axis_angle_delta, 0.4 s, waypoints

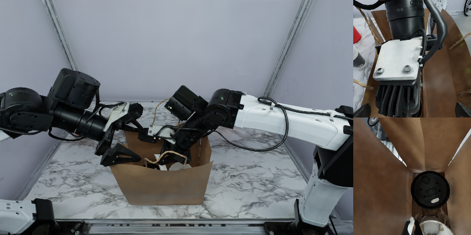R 122 42 230, -13 60 -79, 99 3 -14, 5. L 121 101 310, 7 -82 -57, -100 -7 -4, 94. Camera -176 7 647, 77 -1 -64, 0 -100 2

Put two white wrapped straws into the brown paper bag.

right position: 0.2 0.2 0.0; rotation: 0.47 -0.81 0.36 1.2; gripper: 0.2
left position: 0.2 0.5 -0.7; rotation: 0.64 0.51 0.58 3.1; gripper: 9.4
